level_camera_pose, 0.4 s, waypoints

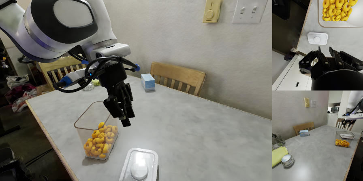R -34 256 313, 27 94 -19, 23 13 96, 42. Camera 440, -2 46 89, 100 4 0
R492564328527594481523513596042

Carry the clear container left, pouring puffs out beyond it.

R474564355560578480524506597043
